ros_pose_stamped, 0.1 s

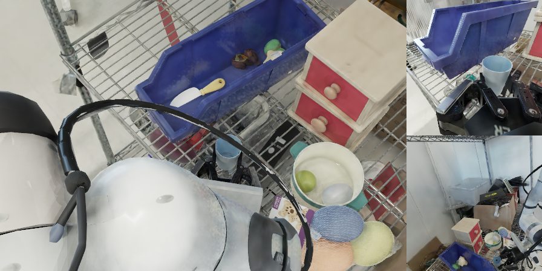R 600 30 29, 67 66 -34, 70 -72 -2, 43. Camera 328 -250 885, 27 36 -89, 79 -61 0
pose: {position: {x: 0.5999, y: 0.0303, z: 0.0289}, orientation: {x: -0.759, y: -0.304, z: -0.531, w: 0.223}}
gripper: {position: 0.0429}

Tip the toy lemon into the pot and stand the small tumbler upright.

pose: {position: {x: 0.6063, y: 0.0314, z: 0.0273}, orientation: {x: -0.751, y: -0.304, z: -0.542, w: 0.221}}
gripper: {position: 0.0289}
